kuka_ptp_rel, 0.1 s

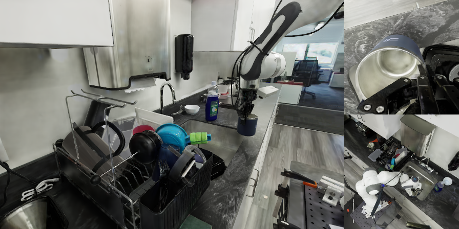R joints -8 6 -24 -141 4 146 -22, 406 -252 122, 0 0 -100, 25 97 0, 6. Camera 256 568 437, 54 -77 -34, -82 -57 -1

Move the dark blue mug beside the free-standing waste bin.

PTP_REL {A1 -0.15, A2 0.26, A3 -0.13, A4 0.34, A5 0.24, A6 -0.09, A7 -0.26}
GRIP(0.0)
